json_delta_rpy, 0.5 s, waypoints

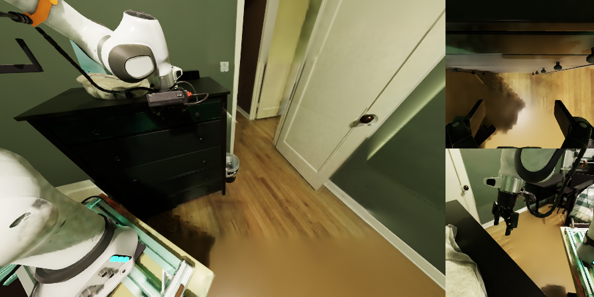R 461 107 347, 23 25 -94, 74 -67 0, 87. Camera 72 -355 610, 68 35 -64, 45 -89 -1

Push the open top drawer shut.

{"done": true}
